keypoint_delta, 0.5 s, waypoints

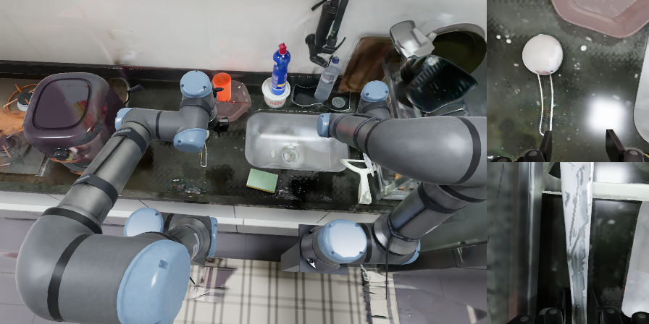R 481 981 547, 24 97 2, -97 24 -6, 27. L -115 847 481, 1 99 10, 99 -2 13, 54. Camera 1005, 0 91 41, 100 0 0

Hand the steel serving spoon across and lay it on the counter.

R500501499475507497527494500 L500501499504499502495500501
